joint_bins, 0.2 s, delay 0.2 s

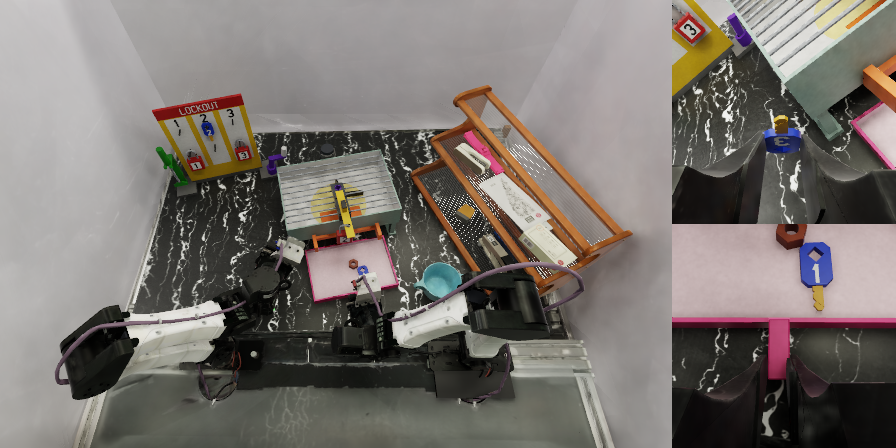R joints 90 91 35 -15 58 68, 126 -40 27, 85 18 -50, 21 -98 0, 16. L joints -57 53 9 29 -46 15, 244 167 126, 97 -16 -17, -22 -88 -43, 27. Camera -192 2 962, 51 2 -86, 1 -100 -2

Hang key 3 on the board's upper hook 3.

129 123 118 155 122 102 0 144 140 143 127 133 158 0
